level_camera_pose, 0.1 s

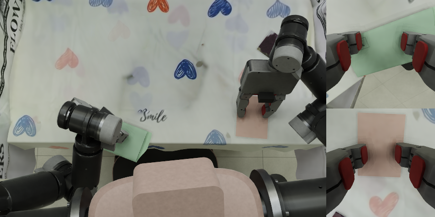R 296 1157 217, -1 95 -30, -100 1 5, 64. L -168 1152 171, 8 99 9, 74 1 -67, 90. Camera 1173, 0 98 19, 100 0 0
R574789304499595470400501505064 L458788293508599509574501433090

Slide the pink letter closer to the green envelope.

R573789301501595469400501499064 L458788293508599510574501433089
